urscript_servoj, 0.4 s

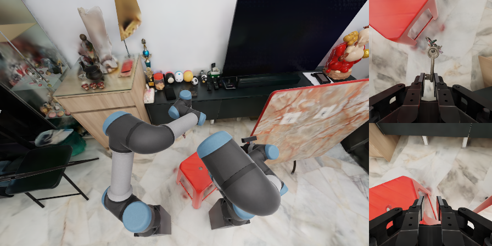R joints -246 -105 155 -139 -54 -76, 351 -358 268, 53 25 -81, 21 -96 -16, 20. L joints -217 -59 89 -121 -90 163, 608 -35 279, 0 0 -100, 33 94 0, 14. Camera -91 23 1173, 62 -4 -79, -9 -100 -3
servoj([-4.2986, -1.8253, 2.7038, -2.4268, -0.9460, -1.3349]) # right
rq_move(195) # right
servoj([-3.7801, -1.0239, 1.5589, -2.1059, -1.5696, 2.8403]) # left
rq_move(214) # left

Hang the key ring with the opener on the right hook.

servoj([-3.8150, -1.2559, 2.6578, -3.2315, -0.7990, -1.1122]) # right
rq_move(196) # right
servoj([-3.7593, -0.9976, 1.5083, -2.0854, -1.5704, 2.8725]) # left
rq_move(255) # left
